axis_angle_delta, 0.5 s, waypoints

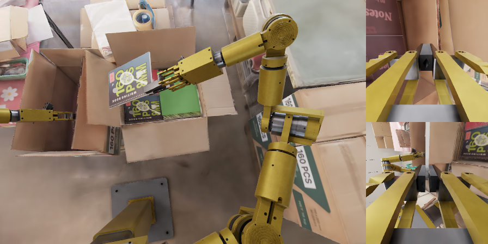R 479 -221 611, 0 82 -57, -1 -57 -82, 5. L 510 104 342, 15 -60 -79, -18 -80 57, 0. Camera 228 -247 1139, 24 -11 -96, -15 -99 8

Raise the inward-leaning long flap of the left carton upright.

right rotation: -0.89 0.06 -0.45 0.5; gripper: 0.0
left position: -0.3 -1.9 1.1; rotation: 0.90 0.40 0.15 0.5
